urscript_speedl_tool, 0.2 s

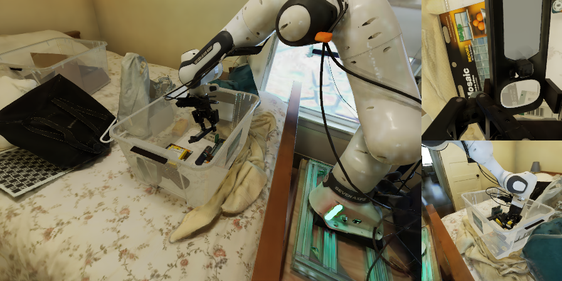R 32 551 787, 30 92 -24, -75 38 55, 61. Camera 670, 4 62 79, 100 -7 0

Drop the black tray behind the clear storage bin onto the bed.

speedl(in_tool([0.110, -0.012, -0.196, -0.27, -0.03, -0.13]), a=5)
rq_move(193)
